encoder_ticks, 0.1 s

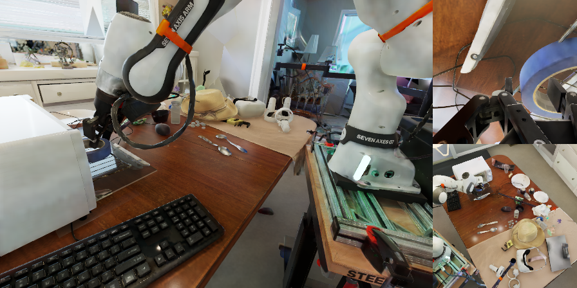R joints 31 42 -14 -103 6 168 12, 714 226 90, 41 3 -91, -8 100 0, 45. Camera 248 651 356, 25 -87 -42, -95 -31 8
2402,2522,1894,876,2114,3956,2187,45

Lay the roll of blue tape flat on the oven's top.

2402,2522,1894,876,2116,3956,2187,41
